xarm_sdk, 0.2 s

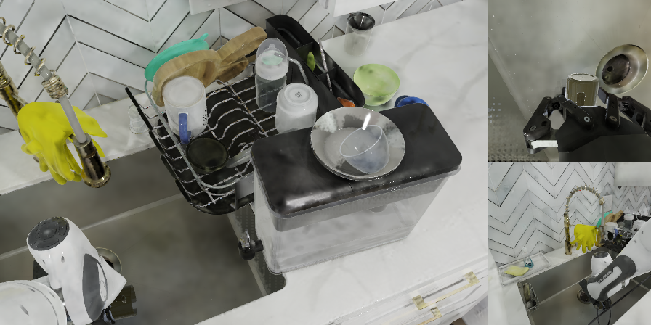R 431 437 -216, 2 -6 -100, 77 64 -2, 75. Camera 259 7 832, 51 27 -82, 46 -89 -1
arm.set_servo_cartesian([430.9, 436.9, -215.5, -178.6, 3.1, 129.7])
arm.set_gripper_position(729)

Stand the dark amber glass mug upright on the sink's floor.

arm.set_servo_cartesian([423.2, 422.9, -203.7, -179.8, -10.7, 131.1])
